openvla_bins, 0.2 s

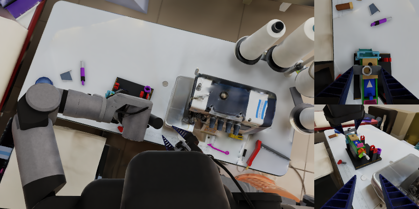R 44 104 1017, -62 -62 48, 72 -69 4, 50. L -171 -9 1038, -45 -19 87, 34 -94 -3, 58. Camera 1159, 0 -18 -98

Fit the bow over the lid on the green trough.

128 128 128 128 128 128 127 130 129 128 127 129 127 42
